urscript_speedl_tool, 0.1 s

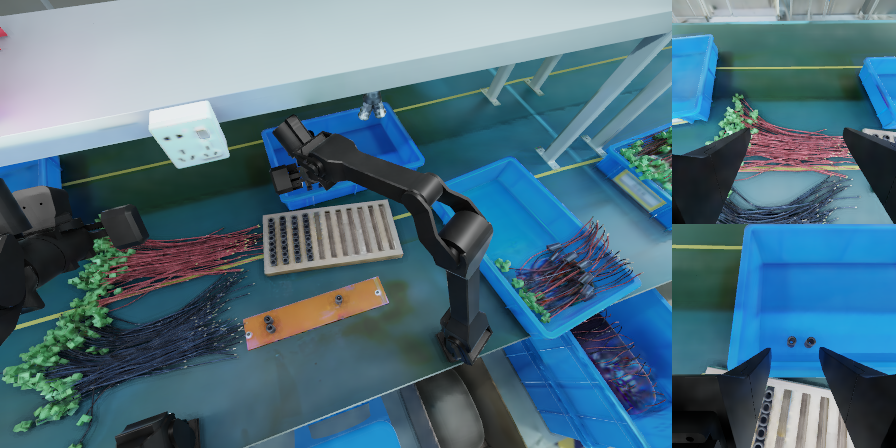R -68 574 473, -18 80 57, 94 -2 33, 44. L -407 434 243, -22 66 72, 96 -1 30, 86. Camera 715, 0 87 49, 100 0 0

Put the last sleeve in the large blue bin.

speedl(in_tool([0.004, -0.007, -0.002, 0.00, 0.01, -0.03]), a=5) # right
rq_move(122) # right
speedl(in_tool([0.000, 0.000, 0.000, 0.00, 0.00, 0.00]), a=5) # left
rq_move(0) # left
